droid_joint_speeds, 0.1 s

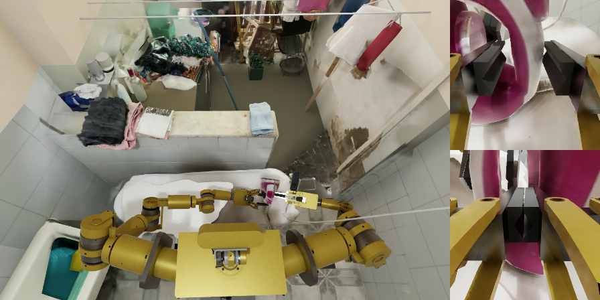R joints -114 65 121 -68 113 93 -142, 336 -285 102, 28 95 -17, 90 -19 38, 1. L joints 46 96 -2 -58 -54 13 33, 307 -228 96, 4 -88 -48, -91 16 -37, 37. Camera -116 15 1458, 48 -1 -87, -3 -100 0

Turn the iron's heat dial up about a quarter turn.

[-0.09, 0.02, 0.04, -0.17, 0.02, -0.04, 0.10, 0.99, 0.00, 0.00, 0.00, 0.00, 0.00, 0.00, 0.00, 1.00]
